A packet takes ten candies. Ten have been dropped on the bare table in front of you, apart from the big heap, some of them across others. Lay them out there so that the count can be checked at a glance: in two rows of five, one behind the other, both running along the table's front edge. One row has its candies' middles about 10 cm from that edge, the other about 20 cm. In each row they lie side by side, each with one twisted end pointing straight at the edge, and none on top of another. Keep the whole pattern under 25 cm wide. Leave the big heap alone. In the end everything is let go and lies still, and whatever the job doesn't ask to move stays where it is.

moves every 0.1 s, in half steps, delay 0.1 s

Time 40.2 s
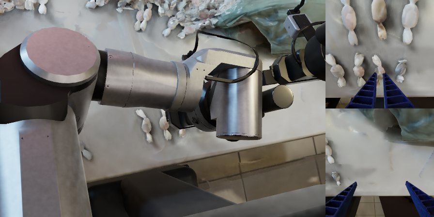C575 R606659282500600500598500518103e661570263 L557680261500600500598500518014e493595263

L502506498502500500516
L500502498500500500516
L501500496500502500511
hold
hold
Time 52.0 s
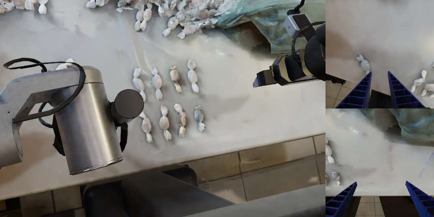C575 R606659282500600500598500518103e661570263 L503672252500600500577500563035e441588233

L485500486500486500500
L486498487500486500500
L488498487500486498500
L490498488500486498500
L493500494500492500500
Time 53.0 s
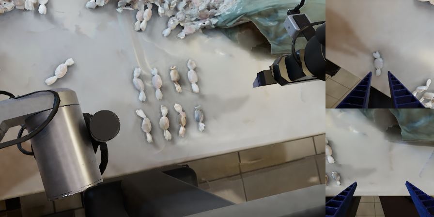C575 R606659282500600500598500518103e661570263 L497672246500600500559500581035e437586224

hold
hold
hold
L502522500
L502544498
L499544494
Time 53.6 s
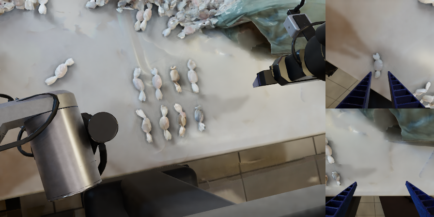C575 R606659282500600500598500518103e661570263 L497675247500600501558499582035e437587223

L499536496
L500522498
L498514498
L498506500500500500471
L498504498500500500471
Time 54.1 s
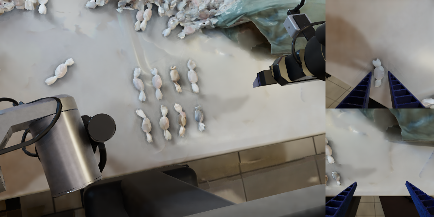C575 R606659282500600500598500518103e661570263 L497681246500600500557500582029e438591222

L500502498500500500485
L500500498498500500493
L500500498498500500493
L498502502500500500493
L500478502
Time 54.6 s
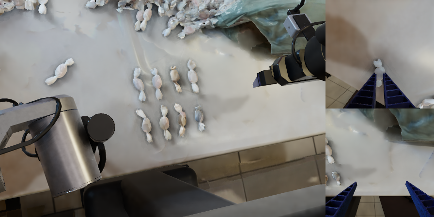C575 R606659282500600500598500518103e661570263 L497682246500600500557500582015e438591222

L500456502
L528452512500510500490
L551462519500520500490
L561476521502524498490e537534545
L552486517502524498490e538532541
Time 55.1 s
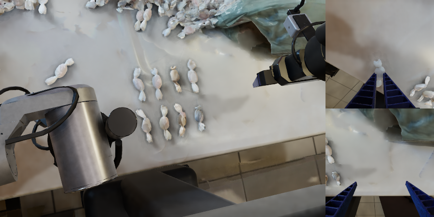C575 R606659282500600500598500518103e661570263 L503673248500600500565500576015e441591229

L546494516500524498490
L540498513498524500490
L537500510498522502490
L534500512500522502490
L528500510500524500490
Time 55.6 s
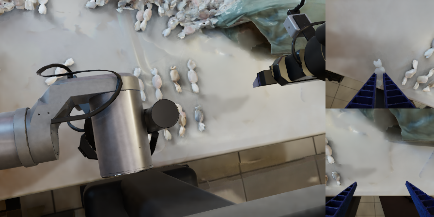C575 R606659282500600500598500518103e661570263 L515672252500600500580500561015e450597238

L521500507500524500490e520488533
L519500506500522500490e518484532
L517498506500524500490
L518498504500522500490
L516500503498520500490
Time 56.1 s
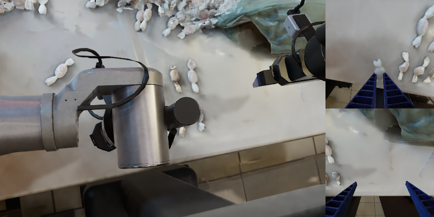C575 R606659282500600500598500518103e661570263 L520672254500600501591499542015e455596246

L508500502498514502490
L507500504500514502490
L510500502500520500490e512486521
L510500502500522500490e511482523
L509498504500524502490
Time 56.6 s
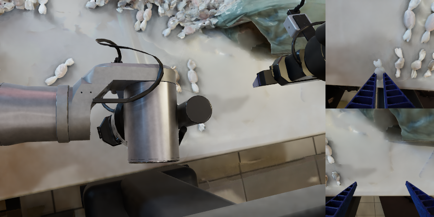C575 R606659282500600500598500518103e661570263 L523672255500600501597500526015e458594249

L508498500498514500490
L502500500
hold
hold
hold
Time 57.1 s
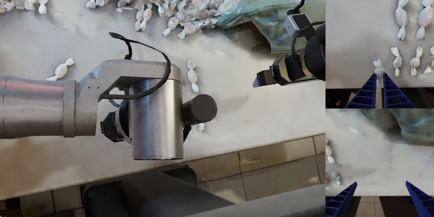C575 R606659282500600500598500518103e661570263 L524672255500600500598500518015e460593251

hold
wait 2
L498522500
L498544500
L497544495
L500534498
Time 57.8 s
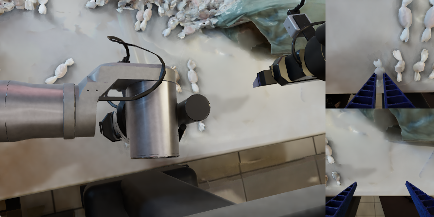C575 R606659282500600500598500518103e661570263 L524677255501600500598499518015e460595250

L500522500
L500512498
L500506498500500502515
L500502498500500500515
L500500500500500500511
